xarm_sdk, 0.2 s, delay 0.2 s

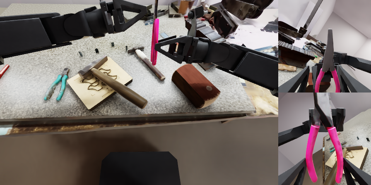R 505 -31 194, 4 100 9, 82 1 -57, 66. L 556 15 258, 14 -98 16, -83 -3 55, 54. Base. Camera 215 29 431, 50 -2 -86, -1 -100 2
right.set_servo_cartesian([505.5, -31.3, 193.8, -81.2, -54.8, -9.8])
right.set_gripper_position(564)
left.set_servo_cartesian([556.4, 15.5, 257.7, 73.8, -55.0, 21.7])
left.set_gripper_position(461)
base.move(0.0, 0.0, 0.0)

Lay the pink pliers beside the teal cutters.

right.set_servo_cartesian([505.6, -31.3, 193.7, -81.3, -54.7, -9.8])
right.set_gripper_position(476)
left.set_servo_cartesian([553.3, -17.6, 263.2, 73.8, -55.5, 20.7])
left.set_gripper_position(458)
